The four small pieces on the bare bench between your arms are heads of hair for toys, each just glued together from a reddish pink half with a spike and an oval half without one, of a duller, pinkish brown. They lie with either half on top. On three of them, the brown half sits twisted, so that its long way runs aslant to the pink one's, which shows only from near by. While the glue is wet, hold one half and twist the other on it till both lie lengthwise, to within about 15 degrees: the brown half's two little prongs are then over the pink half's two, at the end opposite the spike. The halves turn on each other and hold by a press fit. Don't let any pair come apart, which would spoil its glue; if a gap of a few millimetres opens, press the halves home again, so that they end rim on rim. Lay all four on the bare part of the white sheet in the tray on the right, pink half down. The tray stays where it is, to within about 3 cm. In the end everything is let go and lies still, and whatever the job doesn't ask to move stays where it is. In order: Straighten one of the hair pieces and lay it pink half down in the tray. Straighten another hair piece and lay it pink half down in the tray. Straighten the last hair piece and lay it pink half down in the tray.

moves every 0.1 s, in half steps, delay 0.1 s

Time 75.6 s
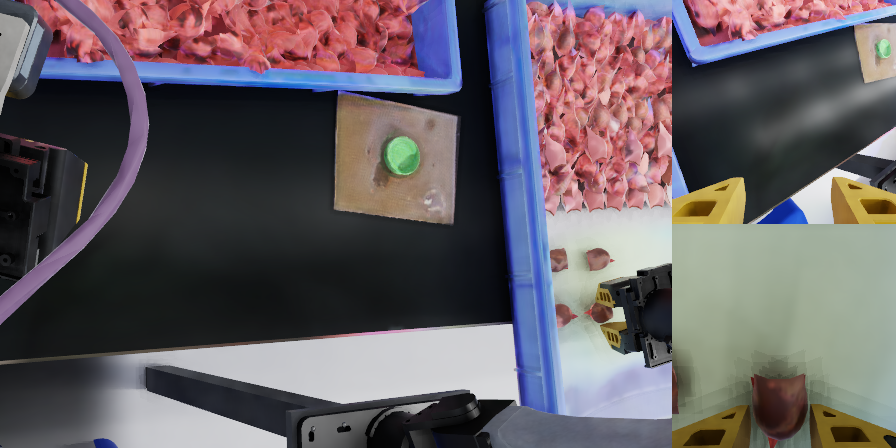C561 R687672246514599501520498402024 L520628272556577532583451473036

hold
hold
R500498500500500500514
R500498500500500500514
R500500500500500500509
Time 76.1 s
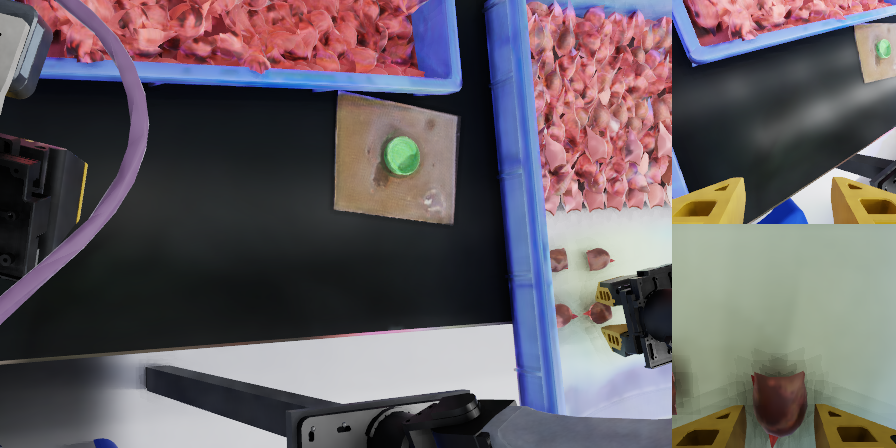C561 R687672246514599501520498402032 L520628272556577532583451473036

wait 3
R500482500
R500466500
R495420509
R491372517
R479340534
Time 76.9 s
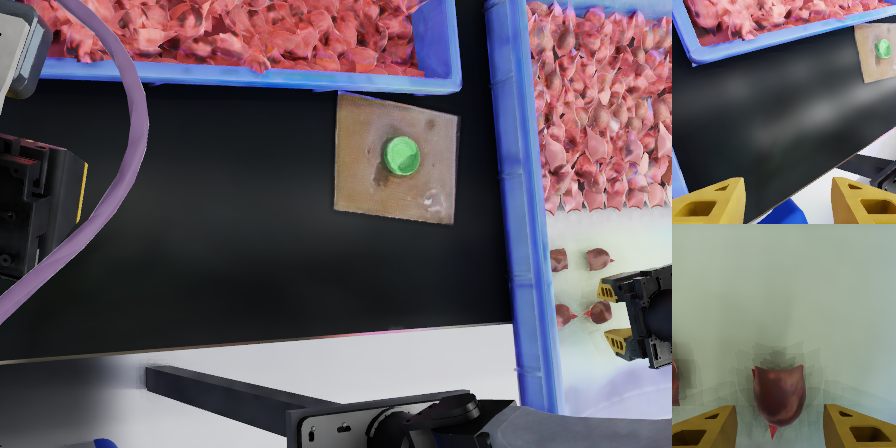C561 R687668246513599500520498402037 L520628272556577532583451473036

R459332545
R444376539
R442416523497506510500
R454456500496508511500
R468470495496508508500
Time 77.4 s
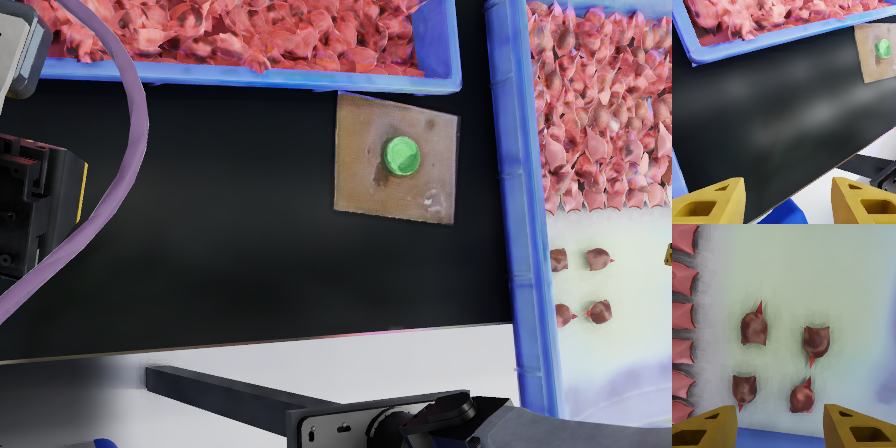C561 R684645254516599503523499403037 L520628272556577532583451473036

R480472498498506501500
R488472501
R492472503
R494472505
R495474504
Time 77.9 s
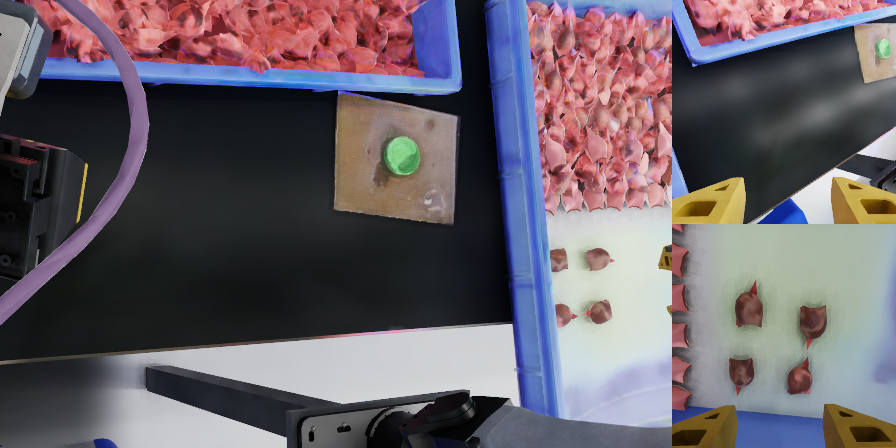C561 R682644253513599500521497402037 L520628272556577532583451473036

R496482501
R497492500
hold
hold
hold
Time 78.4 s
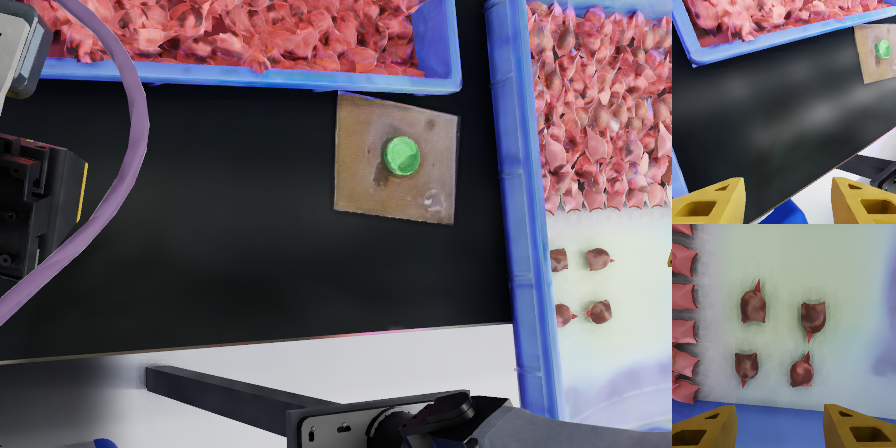C561 R681641253515599501520498402037 L520628272556577532583451473036

hold
hold
hold
hold
hold
